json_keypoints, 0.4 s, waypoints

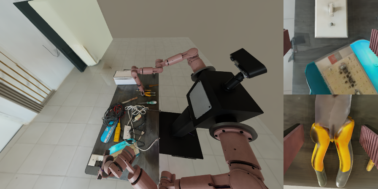R 431 -275 18, -33 -4 -94, 13 -99 0, 61. L 654 420 126, 50 0 -86, 0 -100 0, 80. Camera 390 376 865, 7 -60 -80, -99 -12 0
{"right": {"points": [470.7, -270.2, 131.4, 426.1, -235.1, 18.2, 436.3, -315.2, 18.2]}, "left": {"points": [593.5, 420.3, 229.9, 654.2, 370.2, 126.4, 653.9, 470.2, 126.1]}}

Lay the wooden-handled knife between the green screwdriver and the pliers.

{"right": {"points": [470.7, -269.6, 146.0, 426.3, -234.3, 32.5, 436.8, -315.7, 32.7]}, "left": {"points": [594.3, 419.9, 230.4, 654.4, 369.2, 126.6, 653.9, 470.6, 126.2]}}
